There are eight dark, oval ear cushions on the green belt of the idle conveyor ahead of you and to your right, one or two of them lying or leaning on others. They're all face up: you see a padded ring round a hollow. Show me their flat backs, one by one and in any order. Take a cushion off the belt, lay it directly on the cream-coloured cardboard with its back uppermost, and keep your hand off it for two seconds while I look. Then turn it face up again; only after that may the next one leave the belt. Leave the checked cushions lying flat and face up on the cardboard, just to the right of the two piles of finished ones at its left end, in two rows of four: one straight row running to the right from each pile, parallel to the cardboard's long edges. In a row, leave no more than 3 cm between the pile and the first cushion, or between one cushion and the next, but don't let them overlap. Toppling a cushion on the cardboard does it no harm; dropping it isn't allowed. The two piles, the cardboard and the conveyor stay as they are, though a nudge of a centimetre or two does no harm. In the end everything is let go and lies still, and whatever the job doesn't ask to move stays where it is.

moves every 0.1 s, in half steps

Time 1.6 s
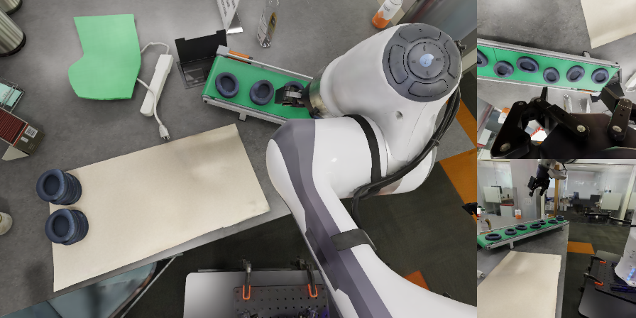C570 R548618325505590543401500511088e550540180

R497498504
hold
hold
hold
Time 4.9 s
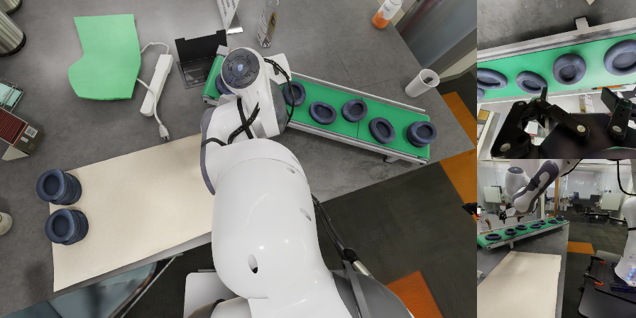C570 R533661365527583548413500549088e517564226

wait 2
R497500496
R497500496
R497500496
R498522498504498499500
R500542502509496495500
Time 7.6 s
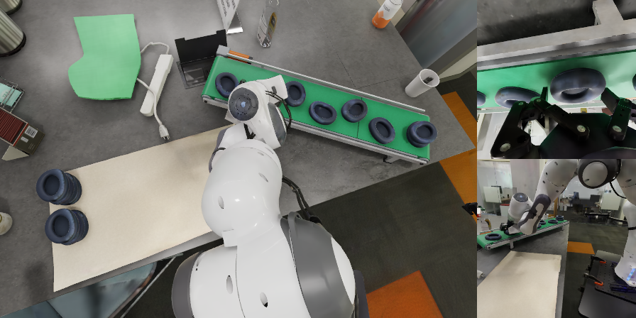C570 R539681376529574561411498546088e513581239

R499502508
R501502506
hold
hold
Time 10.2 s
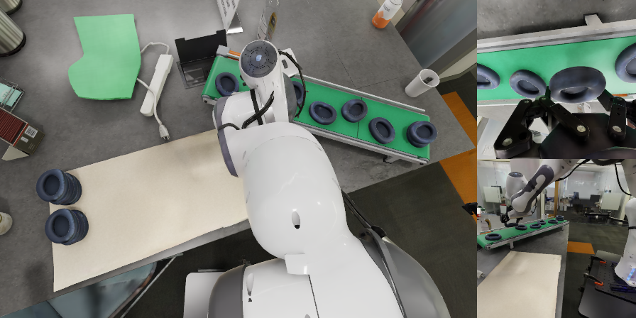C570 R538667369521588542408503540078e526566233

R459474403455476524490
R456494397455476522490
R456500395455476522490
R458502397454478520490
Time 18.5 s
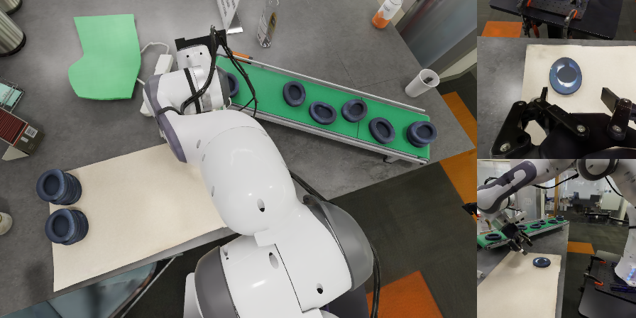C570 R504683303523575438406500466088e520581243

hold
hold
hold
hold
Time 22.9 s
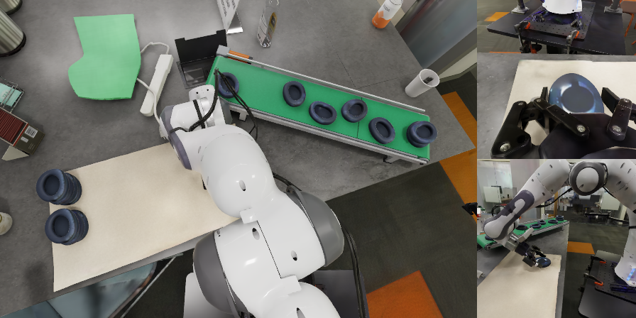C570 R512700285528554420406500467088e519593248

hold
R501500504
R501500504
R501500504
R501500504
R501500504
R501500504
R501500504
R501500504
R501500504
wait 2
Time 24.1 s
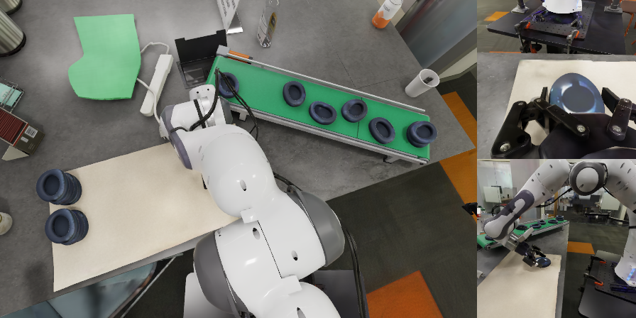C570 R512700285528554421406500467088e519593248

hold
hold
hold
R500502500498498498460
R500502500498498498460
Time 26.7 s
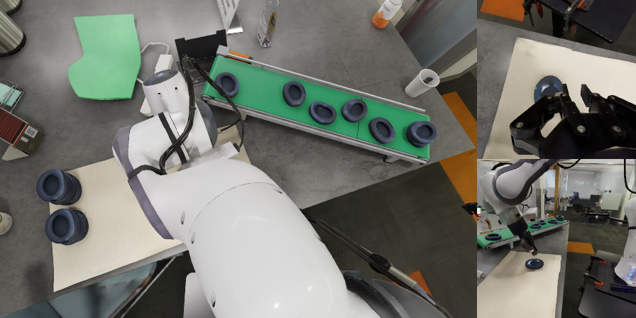C570 R494676289524589460415500448023e523557221

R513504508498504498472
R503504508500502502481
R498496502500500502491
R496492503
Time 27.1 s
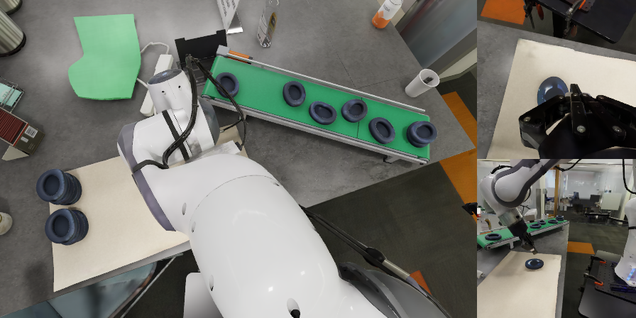C570 R496678290524588459414500449000e523558223

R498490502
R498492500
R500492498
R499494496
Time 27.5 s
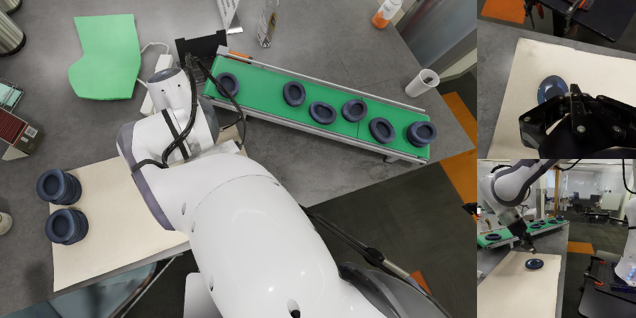C570 R495677290524588459414500449000e523558223

R499494496
R504500516494506499540
R507506535487510494540
R509514555481514490540
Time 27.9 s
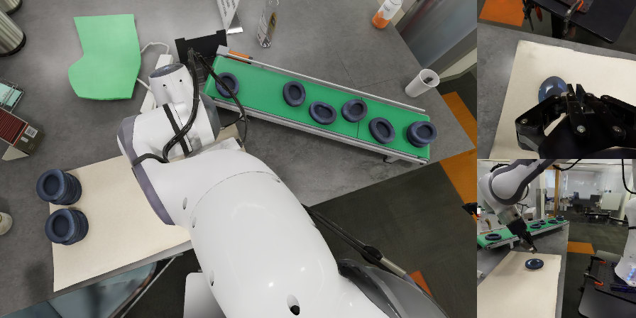C570 R496676291524587456413499451016e522560225

R507526568478514489540
R505534570480514488540
R500536563483510490540
R498528549487508492540
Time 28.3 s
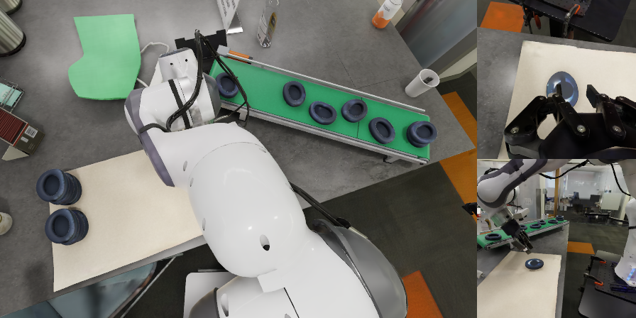C570 R498678299524581447410499457051e519570234

R495522541489506493540
R497516535491506493532
R498514533491506493523
R498514531493506495514
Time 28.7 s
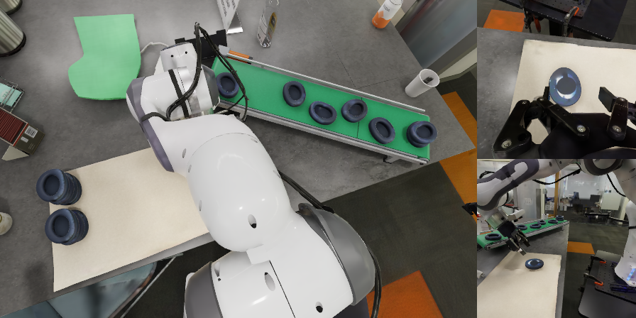C570 R498680303525578443409498459085e518578240

R500516530493508495506
R500516530493508495500
R501516526493508495500
R499516522497506494500
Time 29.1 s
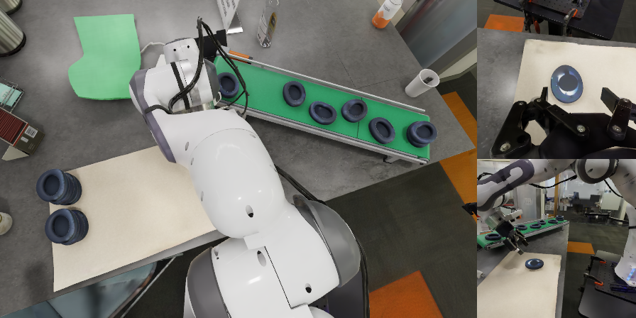C570 R498680305524576440408498460088e518584243

R498514516497504494500
R497512510499504496500
R497510508
R499508506
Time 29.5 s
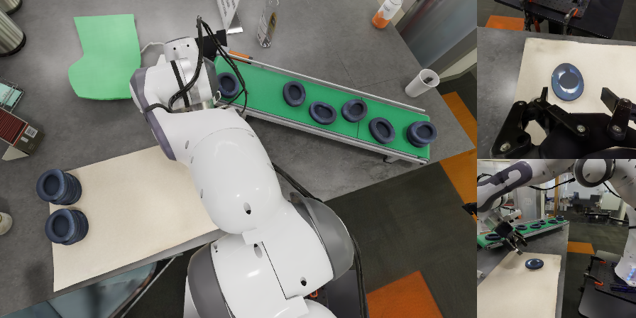C570 R498681307525575439408498460088e518586245

R499508504499504496500
R501508504499504496500
R500508502
R500504502
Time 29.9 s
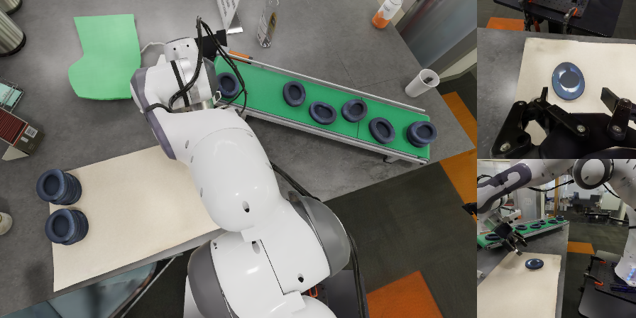C570 R498682307525575439408499462088e517588245

hold
hold
hold
hold
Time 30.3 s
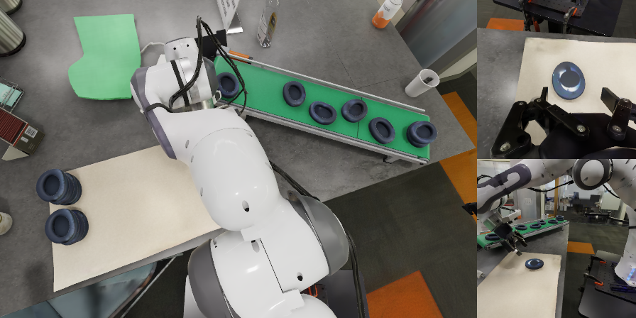C570 R498682307525575439407500462088e517589246

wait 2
R499512496494500497500
R501526492487498494500
R501540494483498492500
R499554496481496490500
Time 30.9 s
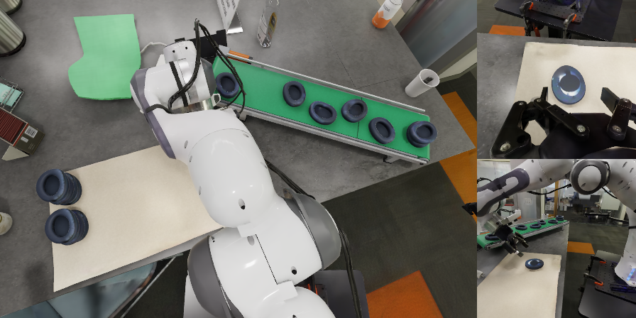C570 R499684305527570434408500462088e517594248

R498560500479496491500
R498562502479496491500
R499562504479496491500
R502562502487496494500
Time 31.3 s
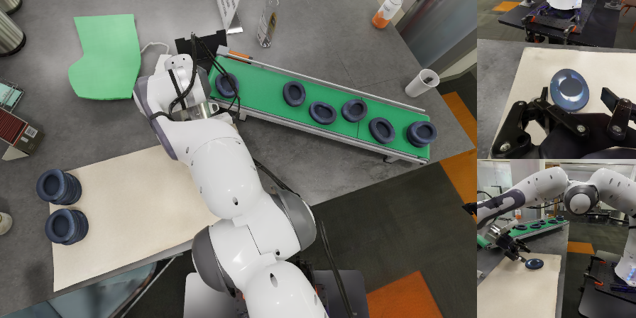C570 R500692301532558425408499461088e516612252

R498548512
R491522521506496501500
R490502519508498501500
R494496515506498501500
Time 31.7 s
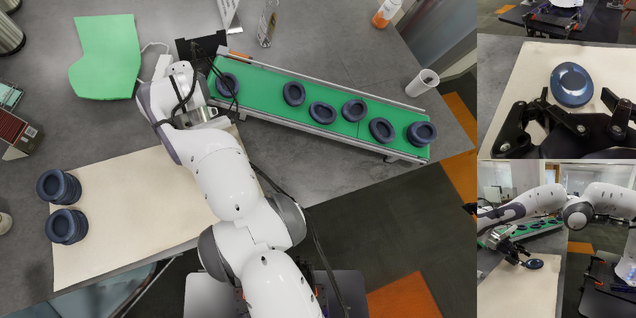C570 R499696302533557425409499459088e518625253

R497498510
R499502508
R501506504
R502506502
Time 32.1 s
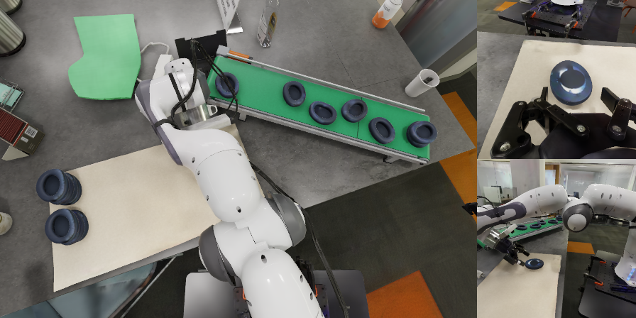C570 R499696303532558425409499460088e518627253

R502504502
hold
hold
R502496500
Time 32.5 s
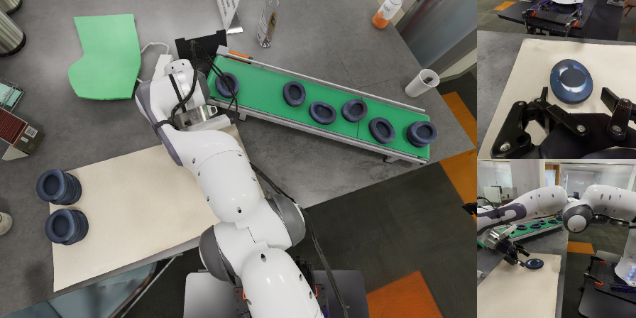C570 R499696303533558426409499459088e518628253

hold
hold
hold
R505502491500498498500
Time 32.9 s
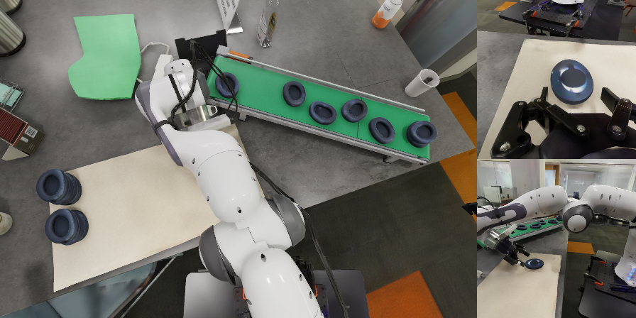C570 R499696303533558426409500459088e518627253

R508504485
R514508470496496497500
R512502470496496497500e481402490
R517500463496496497500
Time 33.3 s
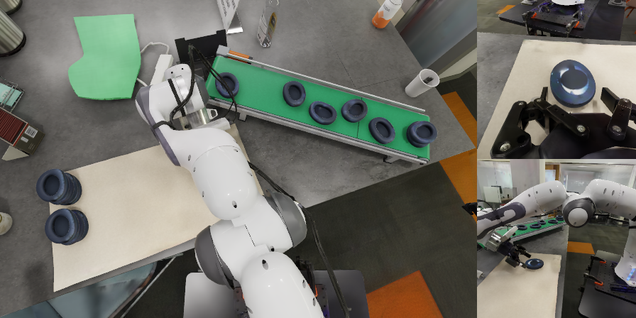C570 R500698301535557425409501459088e516621253

R519502463496496499500
R521502463496496501500
R520500469
R520500471498496502500
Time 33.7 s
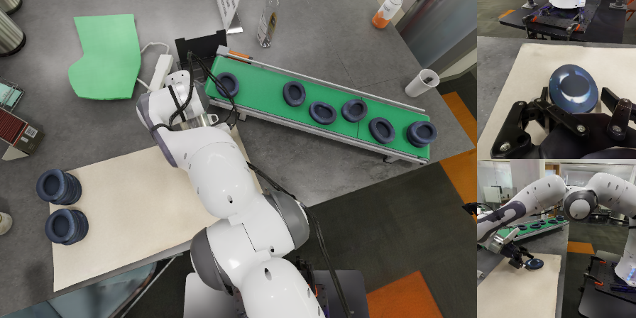C570 R501699297536554424409502458088e515615252

R519500475498494502500
R519500475498494502500
R519502475498494502500
R519502475498494502500
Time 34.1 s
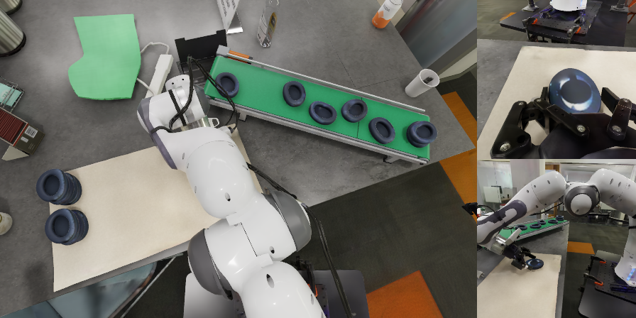C570 R503700294537553424409503458088e514611251

R517502480498494502500
R514500486501496504500
R511498492501496504500
R511498494501496506500
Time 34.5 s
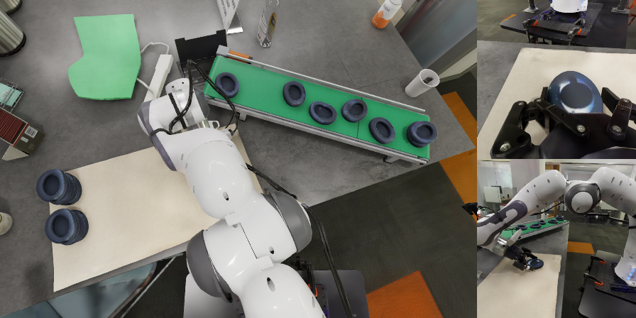C570 R503700293538552423410503457088e514609251

R510498497501496506500
R510498497503496504500
R511496494
R511498491
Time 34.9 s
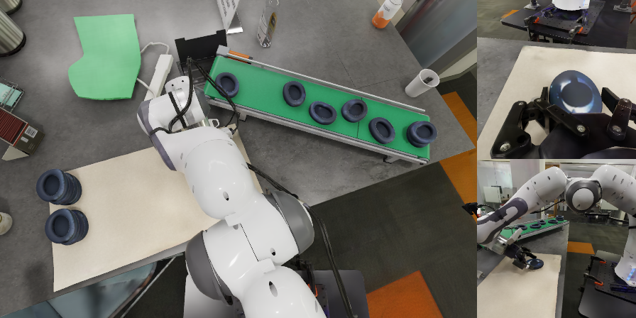C570 R503699294538554425410501456088e514607250

R511502489
R509508489
R505508493
R502506498
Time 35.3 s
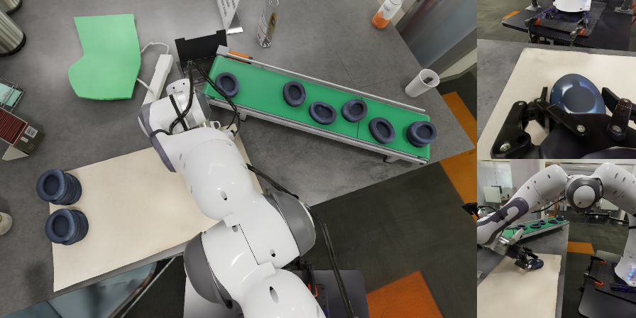C570 R505700292539553424411501455088e514605250

hold
R497500504
R497500504
R497500504
R497500504
R497500504
R499500504
hold
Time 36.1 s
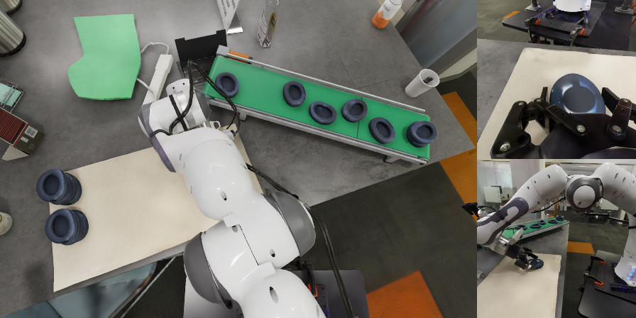C570 R505700292539553425411501455088e514605250

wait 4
R500504500498502502500
R500506500498504502500
R500506500498504502460
R498506500498504502460
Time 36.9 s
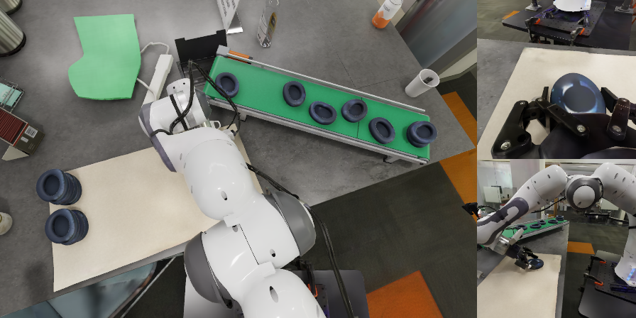C570 R505700292538553425411502455082e514605250

R498506498498504502460
R498506498498504502460
R498506498496504503460
R498506498496504503460
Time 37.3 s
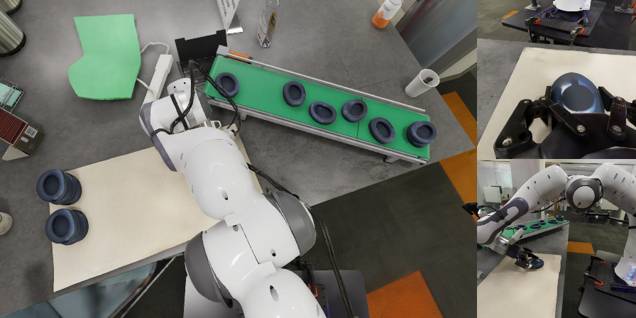C570 R505700292538553424410501456078e514605250

R498504498
R497504496
R496504497
R496504497
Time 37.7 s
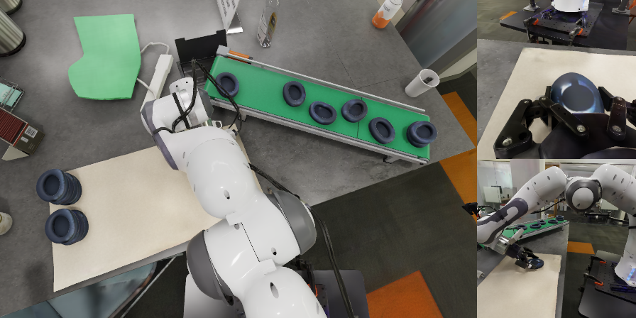C570 R505700293537553423410500457078e515605250

R496482499509500505490
R496458499517500510490
R494424499530498516490
R489390495541496523490
R482368482546490524490
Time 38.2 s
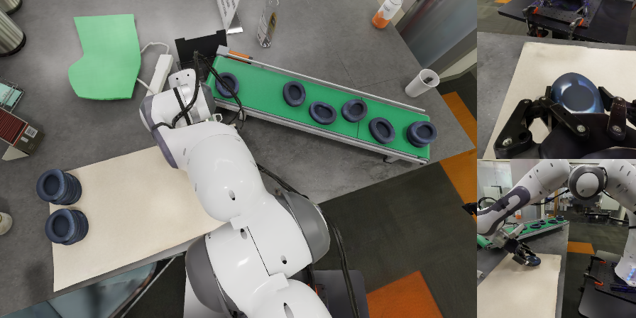C570 R503694297532565432410500457078e516593247

R478364469546486526490
R470388458546476524490
R467414452544470525490
R461444451539462523490
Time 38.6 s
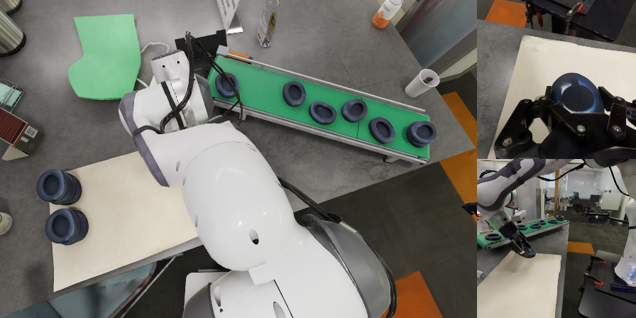C570 R494679299526583451413498450078e518570234

R458462453537458521490
R454472458535456522490
R451474462535456524490
R449470466534456526490
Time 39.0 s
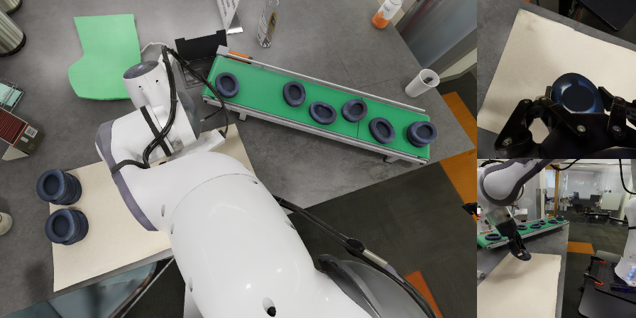C570 R483677297522593470424497435078e520560223

R449468468532456528490
R450466470530454530490
R450466470530454530490
R449468468528454531490
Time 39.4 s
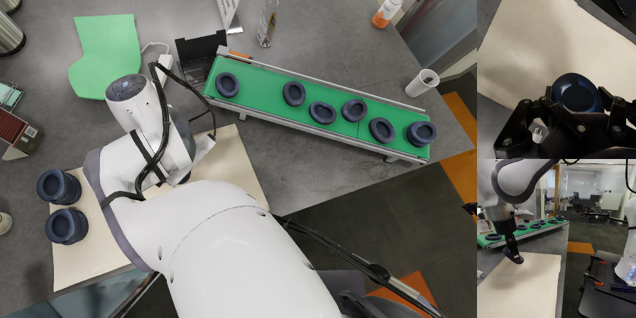C570 R472674298510599487438496421078e523554216

R447468467528456533490
R443470465525456535490
R441470463523456537490
R439468464519458538490
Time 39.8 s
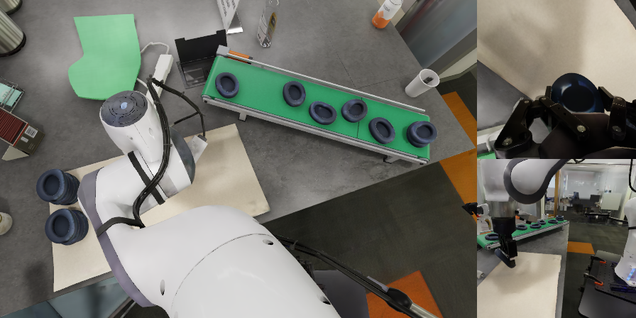C570 R460671297494600500455497411078e526551211

R441468465517458538490
R441468467517458540490
R444468471515458540490
R444470471515458540490
